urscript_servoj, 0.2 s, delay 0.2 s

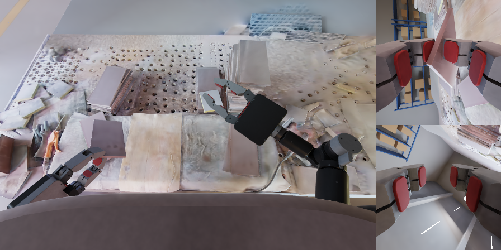R joints -90 121 -66 97 64 -74 -125, 517 -84 273, 66 75 0, -67 58 -47, 53. L joints -30 -21 134 -101 131 71 -66, 296 312 192, 83 -49 -26, -23 11 -97, 12. Torso joints 188. Base. Camera 79 -3 805, 47 1 -88, 0 -100 -1
servoj([-1.5637, 2.1082, -1.1443, 1.6999, 1.1109, -1.2866, -2.1837]) # right
rq_move(128) # right
servoj([-0.5248, -0.3671, 2.3414, -1.7639, 2.2834, 1.2396, -1.1459]) # left
rq_move(225) # left
set_torso([0.188])
set_base([0.000, 0.000, 0.0000])

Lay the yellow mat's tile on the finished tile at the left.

rq_move(129) # right
servoj([-0.5399, -0.0786, 2.2187, -1.4332, 2.2616, 1.4436, -1.6114]) # left
rq_move(226) # left
set_base([0.000, 0.000, -0.0041])
